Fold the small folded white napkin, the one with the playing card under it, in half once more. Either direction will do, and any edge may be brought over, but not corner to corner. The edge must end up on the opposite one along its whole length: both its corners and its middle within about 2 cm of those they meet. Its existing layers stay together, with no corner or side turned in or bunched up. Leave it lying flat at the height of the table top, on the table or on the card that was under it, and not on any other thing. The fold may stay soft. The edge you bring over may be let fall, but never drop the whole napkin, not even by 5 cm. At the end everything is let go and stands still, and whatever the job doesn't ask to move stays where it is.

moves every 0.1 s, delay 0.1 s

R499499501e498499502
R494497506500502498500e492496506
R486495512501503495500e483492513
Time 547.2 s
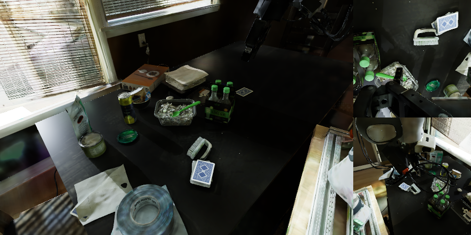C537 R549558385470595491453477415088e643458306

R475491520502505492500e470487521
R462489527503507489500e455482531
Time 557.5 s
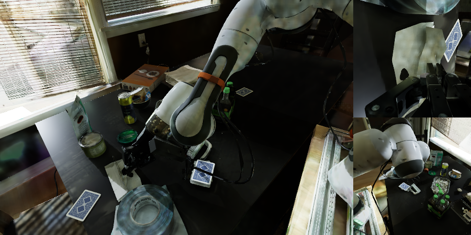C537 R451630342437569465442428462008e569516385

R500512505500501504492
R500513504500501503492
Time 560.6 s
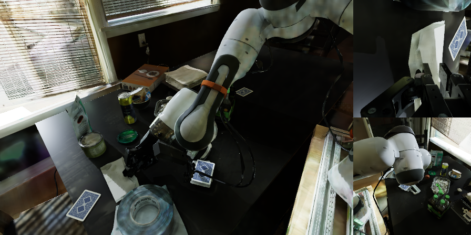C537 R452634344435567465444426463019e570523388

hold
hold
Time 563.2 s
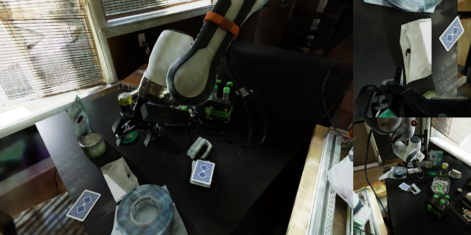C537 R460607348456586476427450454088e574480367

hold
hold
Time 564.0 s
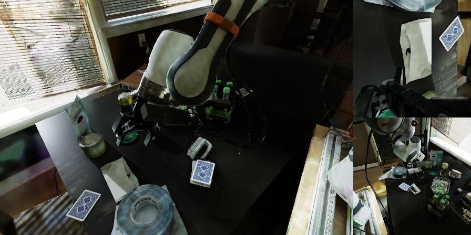C537 R460607348456586476427450453088e574480367

hold
hold
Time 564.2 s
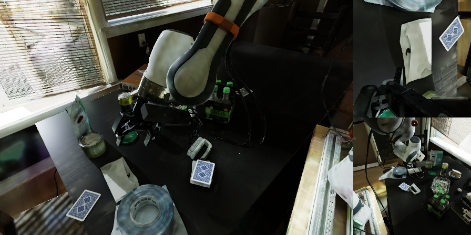C537 R460607348456586476427450453088e574480367

hold
hold
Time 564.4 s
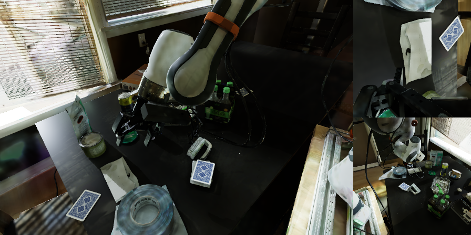C537 R460607348456586476427450453088e574480367

done
